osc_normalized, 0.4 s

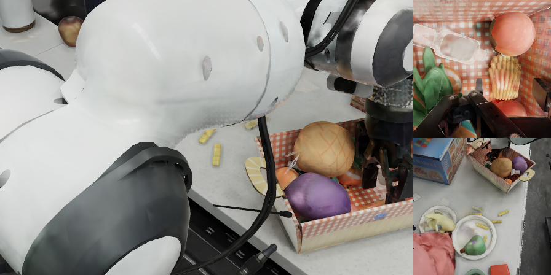R 717 -245 53, -14 -16 -98, -64 -73 21, 60. Camera 154 -315 632, 61 42 -67, 56 -83 0

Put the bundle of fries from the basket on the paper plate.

[-0.029, -0.020, -0.068, -0.031, 0.034, -0.050, -0.01]
